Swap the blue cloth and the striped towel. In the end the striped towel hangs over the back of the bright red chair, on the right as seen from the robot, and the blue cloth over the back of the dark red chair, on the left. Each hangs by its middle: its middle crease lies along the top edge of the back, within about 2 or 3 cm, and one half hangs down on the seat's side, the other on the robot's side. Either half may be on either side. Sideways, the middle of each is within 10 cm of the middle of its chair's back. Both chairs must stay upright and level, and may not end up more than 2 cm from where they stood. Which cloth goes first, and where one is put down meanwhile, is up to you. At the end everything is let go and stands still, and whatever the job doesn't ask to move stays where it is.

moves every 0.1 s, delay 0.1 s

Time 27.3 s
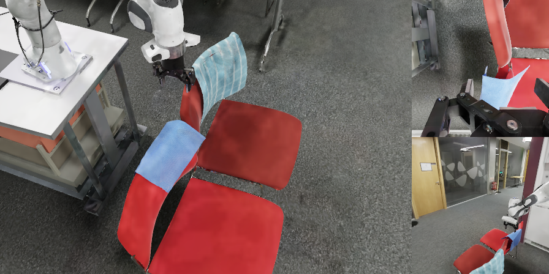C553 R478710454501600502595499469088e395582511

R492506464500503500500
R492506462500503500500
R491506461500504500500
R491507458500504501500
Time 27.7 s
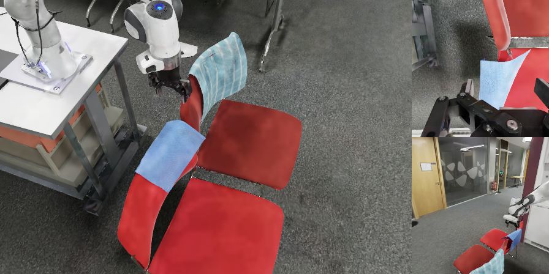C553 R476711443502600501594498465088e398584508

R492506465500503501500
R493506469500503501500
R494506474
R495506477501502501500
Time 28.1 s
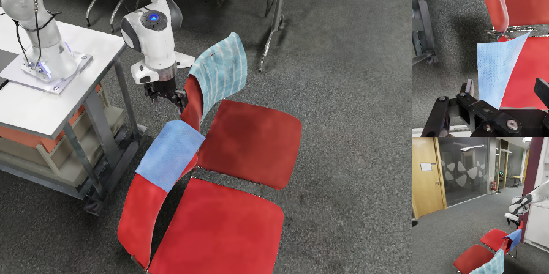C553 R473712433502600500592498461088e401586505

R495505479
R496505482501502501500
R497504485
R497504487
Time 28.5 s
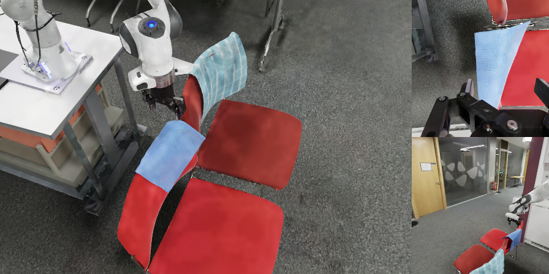C553 R472713427502600500591498460088e403588504

R498504488501501500500
R497504489
R497504489501502500500
R497503492
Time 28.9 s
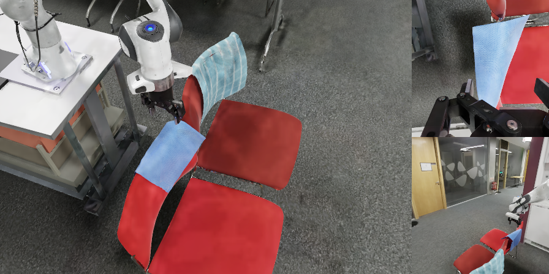C553 R471713424502600500591498459088e404589502

R498503495
R499503497
R500502498
R499502498
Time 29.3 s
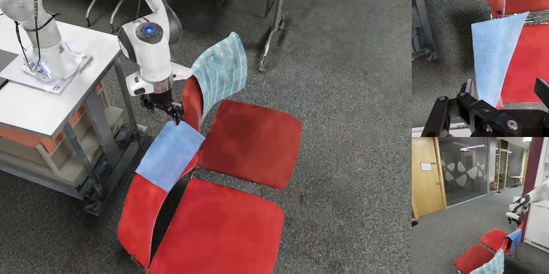C553 R471713423502600500591498458088e404589502

R499502498
R499501499
hold
hold
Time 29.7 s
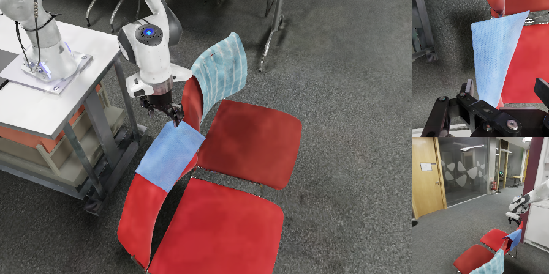C553 R471714422502600501590499457088e404589501

hold
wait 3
R496514495499499497500
R493528490497500494500
R491533487496500492500
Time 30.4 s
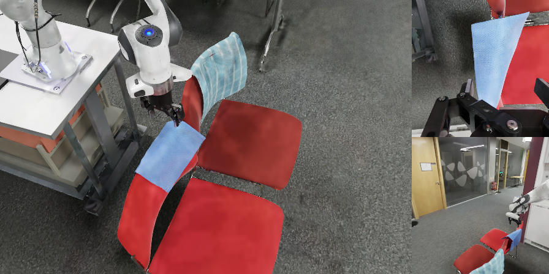C553 R471715422503600501591498458088e405590500

R487541485494501491500
R486544484493501490500
R488539487493500490500
R490538488494500492500
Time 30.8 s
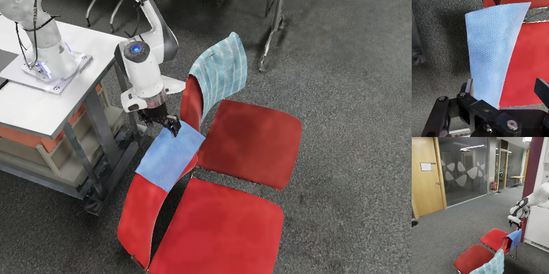C553 R469727418512599498590488458088e407593496

R492535490495500494500
R495525492495501496500
R498523493496501498500
R501520494496501498500
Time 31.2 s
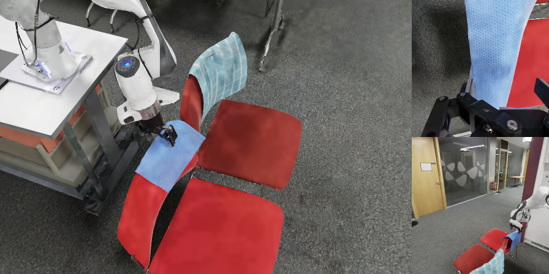C553 R467737416517598496589483458088e410597491

R503518493496500499500
R503513492496500499500
R502512492497500499500
R502511492497501499500
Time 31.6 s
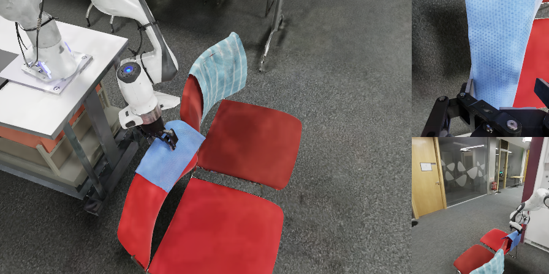C553 R468742416518598496589482458088e412600490

R501510492497501499500
R501510492496501499500
R501510492496501499500
R501511493496501500500
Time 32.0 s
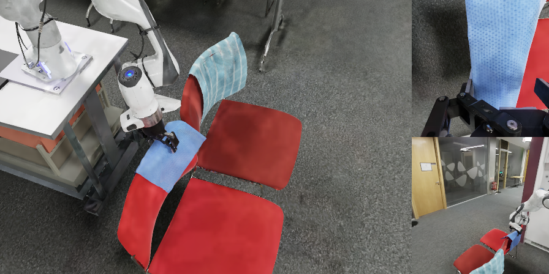C553 R468745416518598496589482458088e413602488

R501509493496501500500
R500506493496500500500
R500503493497501499500
R499501494497501499500
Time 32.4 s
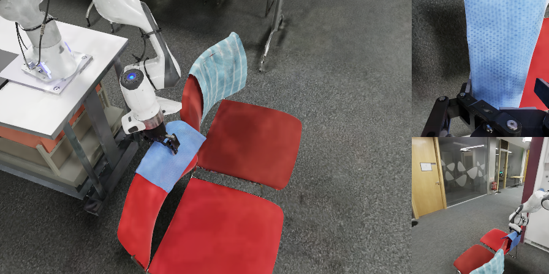C553 R469748416518598496589482458088e414604488

R499499494497501499500
R499499494497501499500
R499500496
R498500498
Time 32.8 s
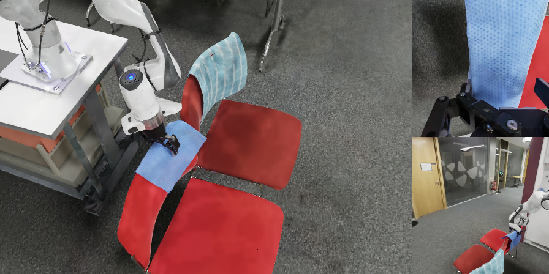C553 R469748414519598495589481458088e414605487

R498500499
hold
hold
R498499501
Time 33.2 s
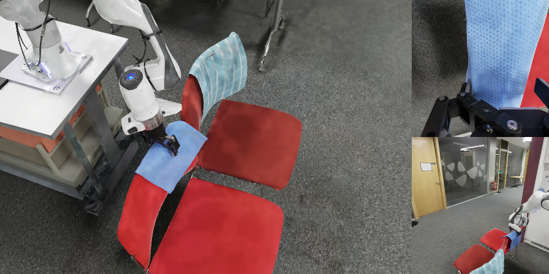C553 R469748414519598493588480458088e414605487

R498499501
R499499501
R499499502
R499499502
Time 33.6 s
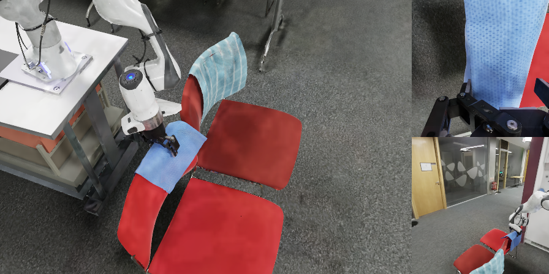C553 R469748413519598493588480458088e414605487

R499499502
hold
hold
hold
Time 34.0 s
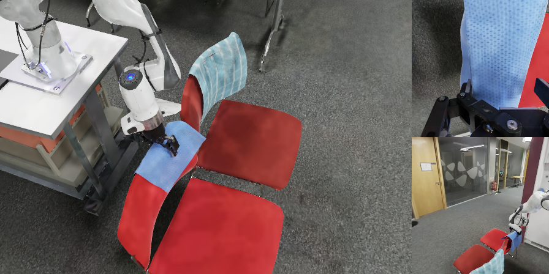C553 R469748414519598493588480458088e414605487

hold
hold
hold
hold
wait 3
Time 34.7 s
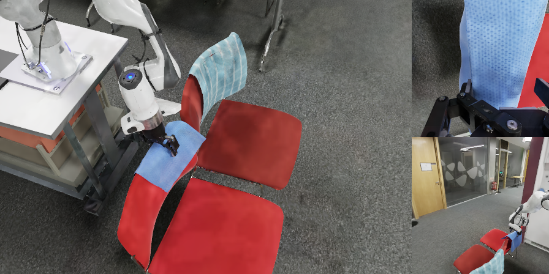C553 R469748414519598493588480458088e414605487

hold
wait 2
R500501500500499501460
R500501500500499501460
R500501500500499501460
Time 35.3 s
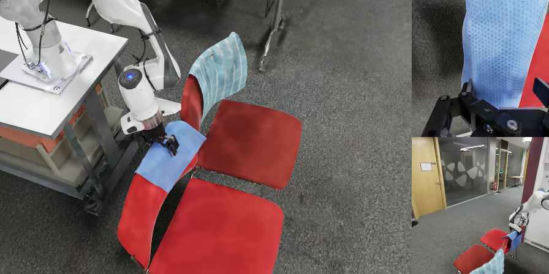C553 R468748414519598493588480458080e414604487

R501500499500500500460
R501500499500500500460
R502500499500501500460
R502500498500501500460
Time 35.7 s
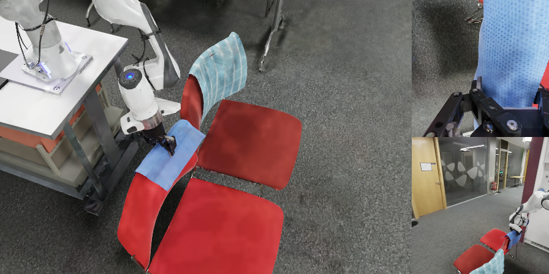C553 R468748414519598493589480459064e414604487

R502500498500501500460
R502500498
R502500498
R502500498
R502500498
R502500498
R502500498
R502500498
R502500498
R502500498
R502500498
R502500498
R502500498
R500491497497502497490
R499482496495502495490
R497471497495502494490
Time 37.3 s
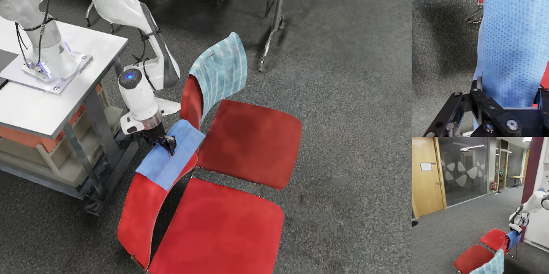C553 R468748414519598493589480459063e414604488

R494462499496502494490
R489448502497501495490
R485437505498500496490
R482430508498499497490
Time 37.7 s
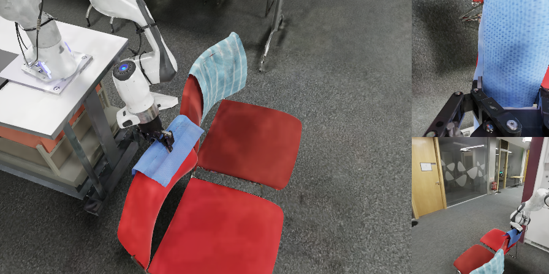C553 R467739414523597489587475458062e410598489

R481427512
R484428519
R488429525
R493433533
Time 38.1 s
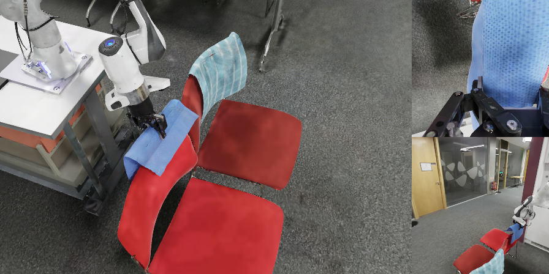C553 R464719414525596486587472460061e398586496

R496438539503501500490
R496459532503501500490
R495478522503502500490
R493493512
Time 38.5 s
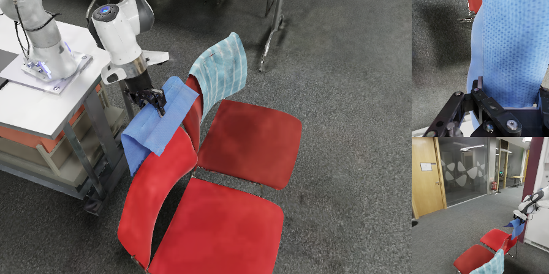C553 R464702422526596487587471460061e384577501

R493500504
R495501501
R497500500
hold
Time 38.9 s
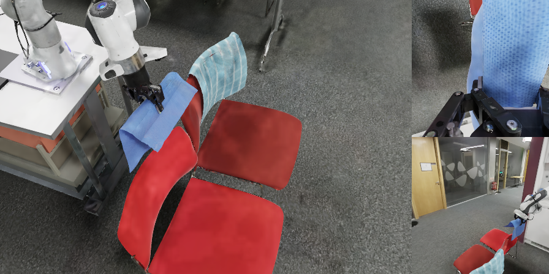C553 R463701424525596488587472459061e381575501

hold
hold
hold
hold
